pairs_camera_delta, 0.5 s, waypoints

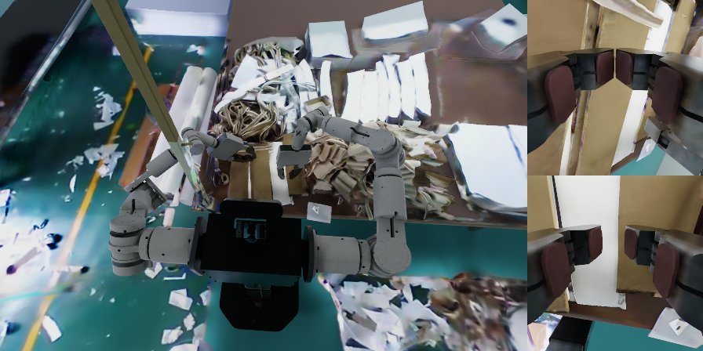R 126 4 1519, -8 47 88, 100 -1 10, 38. L -58 -105 1574, 62 19 76, 73 -49 -48, 15. Camera 1393, 0 -47 -88

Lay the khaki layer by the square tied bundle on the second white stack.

R: position x=+4 y=+2 z=+4 rotation rx=-0.4 ry=+0.1 rz=+0.0 grip=-1 | L: position x=+13 y=+6 z=+8 rotation rx=-0.1 ry=+0.1 rz=+0.0
